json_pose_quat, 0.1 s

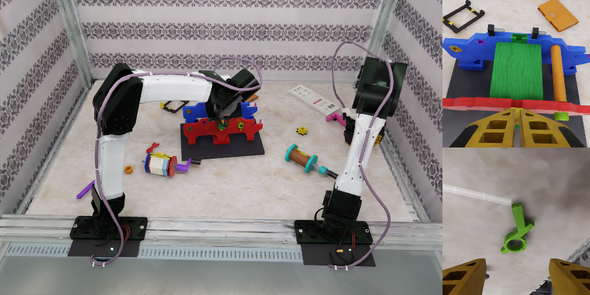R 296 -451 52, -27 -7 -96, 25 -97 0, 50. L 328 4 161, 73 7 -68, 15 -99 5, 0. Camera -534 -14 820, 73 2 -69, 2 -100 0
{"right": {"position": [0.296, -0.451, 0.052], "rotation": [0.019, 0.982, 0.123, -0.140], "gripper": 0.050}, "left": {"position": [0.328, 0.004, 0.161], "rotation": [0.006, -0.914, -0.079, -0.398], "gripper": 0.000}}

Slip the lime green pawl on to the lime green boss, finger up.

{"right": {"position": [0.300, -0.462, 0.026], "rotation": [0.026, 0.984, 0.132, -0.117]}, "left": {"rotation": [0.007, -0.914, -0.079, -0.398]}}
